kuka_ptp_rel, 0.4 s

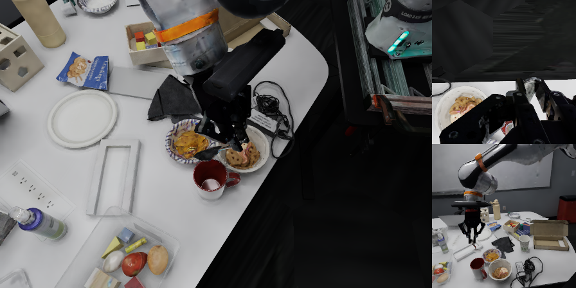R joints 34 32 3 -87 31 109 54, 454 501 317, -42 33 -84, 53 85 7, 19. Camera 479 749 785, 3 -45 -89, -100 -9 1

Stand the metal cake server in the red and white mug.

PTP_REL {A1 -1.10, A2 0.83, A3 1.27, A4 0.34, A5 5.08, A6 0.74, A7 3.82}
GRIP(0.0)
